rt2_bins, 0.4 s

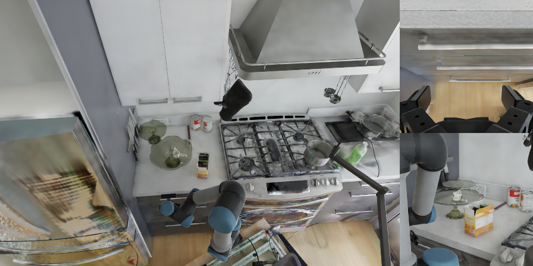R 313 251 -25, 43 -20 -88, -41 -91 1, 85. Camera -434 442 1503, 59 -32 -74, -48 -88 0

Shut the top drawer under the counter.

1 128 128 128 128 128 128 1
